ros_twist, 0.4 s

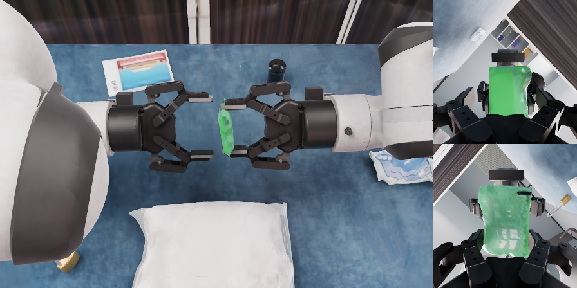R 448 -43 198, -1 100 0, -70 -1 -72, 60. L 469 -10 171, -1 -100 -1, 69 -1 72, 85. Camera 81 -6 817, 48 -2 -88, -4 -100 0

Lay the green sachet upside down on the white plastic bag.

right_twist: {linear: {x: 0.000, y: 0.000, z: 0.000}, angular: {x: 0.00, y: 0.00, z: 0.00}}
right_gripper: {position: 0.060}
left_twist: {linear: {x: 0.001, y: -0.030, z: 0.000}, angular: {x: 0.00, y: 0.00, z: 0.01}}
left_gripper: {position: 0.085}
